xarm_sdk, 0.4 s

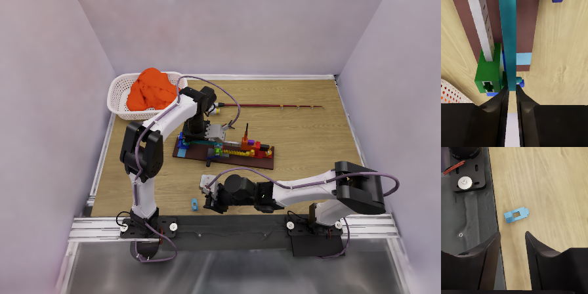R 74 92 92, 13 87 -48, 99 -15 0, 32. L 322 163 107, -2 2 -100, -99 15 3, 10. Camera -183 49 938, 49 -1 -87, -1 -100 1
right.set_servo_cartesian([73.9, 91.7, 91.5, 179.6, -61.2, 81.7])
right.set_gripper_position(317)
left.set_servo_cartesian([322.2, 163.2, 107.1, 178.5, 1.1, -98.9])
left.set_gripper_position(96)

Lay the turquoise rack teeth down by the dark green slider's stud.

right.set_servo_cartesian([80.0, 85.2, 101.0, 179.8, -61.8, 81.4])
right.set_gripper_position(318)
left.set_servo_cartesian([322.6, 163.8, 106.4, 178.5, 1.6, -98.9])
left.set_gripper_position(248)
